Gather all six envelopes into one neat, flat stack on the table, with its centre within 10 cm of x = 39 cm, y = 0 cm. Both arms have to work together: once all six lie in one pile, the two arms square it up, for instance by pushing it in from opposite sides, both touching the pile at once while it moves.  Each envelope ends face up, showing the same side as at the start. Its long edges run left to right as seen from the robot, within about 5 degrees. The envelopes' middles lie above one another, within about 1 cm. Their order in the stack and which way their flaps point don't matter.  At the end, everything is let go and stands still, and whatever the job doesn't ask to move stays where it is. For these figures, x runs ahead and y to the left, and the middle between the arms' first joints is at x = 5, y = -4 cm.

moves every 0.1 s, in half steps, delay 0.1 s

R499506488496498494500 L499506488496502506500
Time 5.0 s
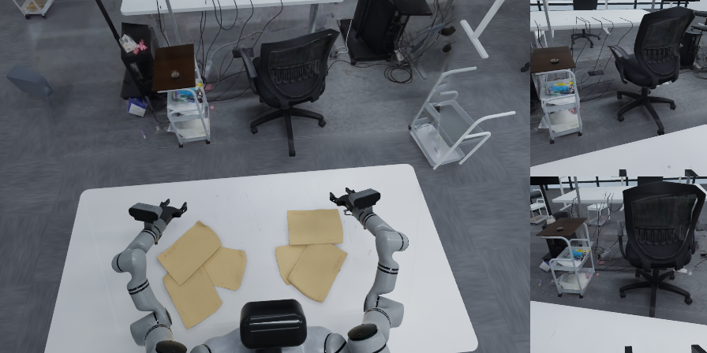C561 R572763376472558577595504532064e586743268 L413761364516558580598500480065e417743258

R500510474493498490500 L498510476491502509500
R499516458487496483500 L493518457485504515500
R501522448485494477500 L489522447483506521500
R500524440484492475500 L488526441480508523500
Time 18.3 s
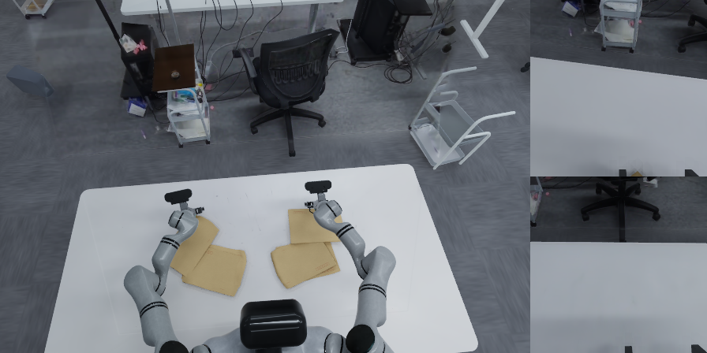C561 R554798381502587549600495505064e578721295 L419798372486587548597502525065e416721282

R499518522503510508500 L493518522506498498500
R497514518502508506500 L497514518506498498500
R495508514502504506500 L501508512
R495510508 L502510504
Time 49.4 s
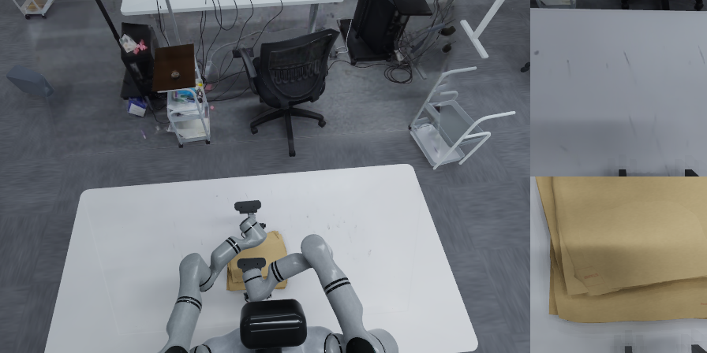C561 R492806282501600498600500507065e537703301 L486805354497594535600500508065e451722289

L504500502
R500500496 L504500502
L504498502
R498500496 L504498502
L504498500
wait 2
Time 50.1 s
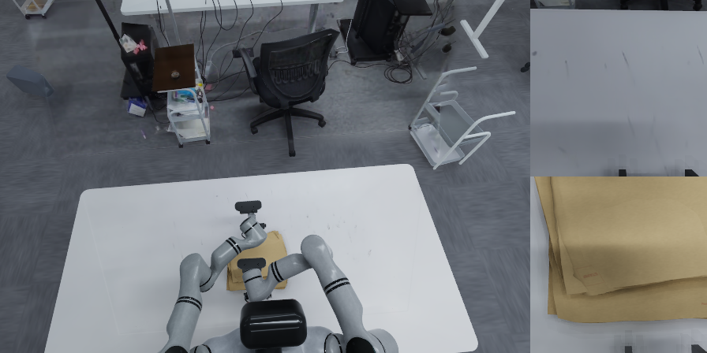C561 R492806282501600498600500507065e537704301 L487805355498594535600500507065e452722289

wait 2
R499510508 L500510504
R499520516 L499520508504498500500
R501524514 L502522502502500500500
R500524506 L503524492
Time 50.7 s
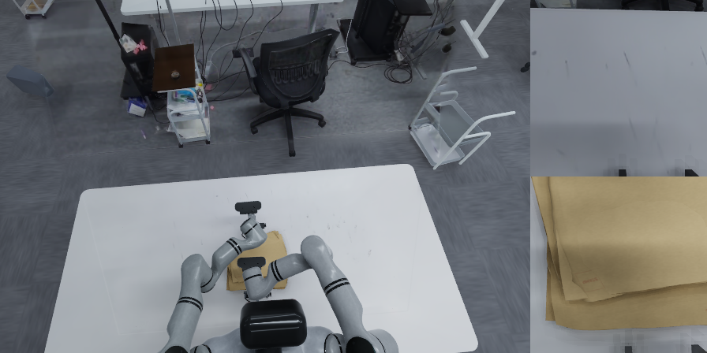C561 R492809284501600498600500507065e537705301 L486809355497593536600500507065e452723288

R500518504 L501518484494500500500
R500510506 L501512478492500499500e500492504
R500506506e508514499 L504504476490500499500
R500504504e508516499 L502502474490500499500
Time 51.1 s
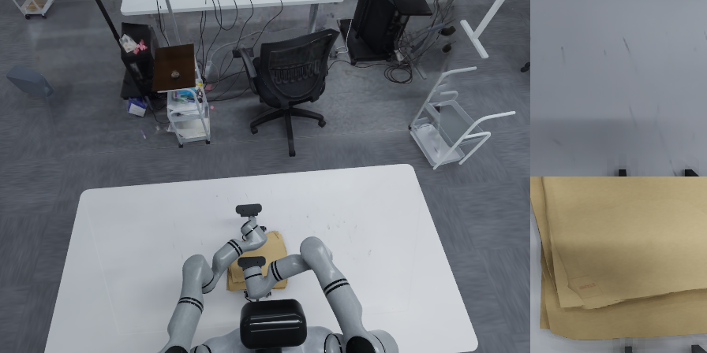C561 R492811285500600498600500507065e537707300 L487811351498595532600500507065e453723288

L502502472490498499500
L502502472490498499500
L500502470488500499500
L500502470488500499500
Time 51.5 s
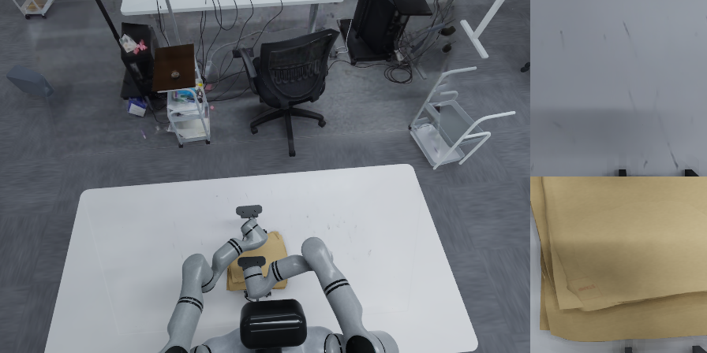C561 R492812285500600498600500507065e538709300 L487811346498597526600500507065e453722289

L500502470488498499500
L502502470488500499500e493488508
L502502470490500499500e493488508
L500500470490498499500
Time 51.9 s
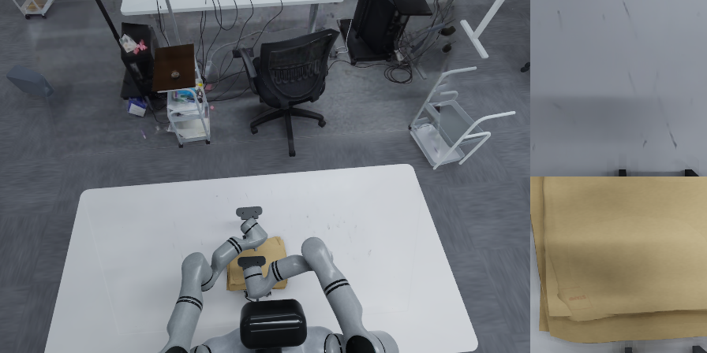C561 R492812285500600498600500507065e538709300 L488811342499598520600500507065e452721289

L500502470490500499500
L500502472490500499500
L500502472490500499500
L502502470488500499500
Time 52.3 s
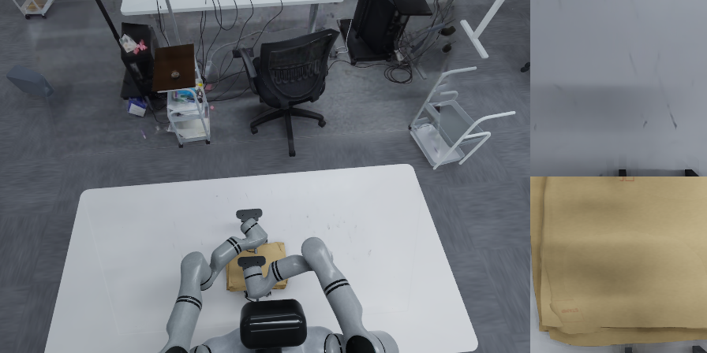C561 R492812285500600498600500507065e538709300 L488811337499599514600500507065e452721290

L502502470488500499500
L502500470490498499500
L502502472490500499500
L502502476492500499500e498490506
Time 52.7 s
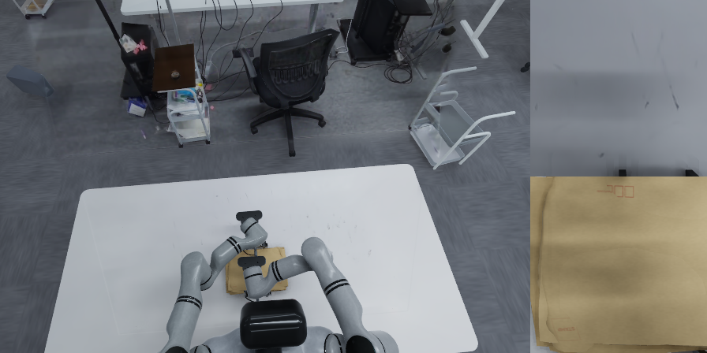C561 R492812285500600498600500507065e538709300 L488811332500600507600500507065e451720290

L501502480494500500500e496490506
L501502482
L501500488
L499500492
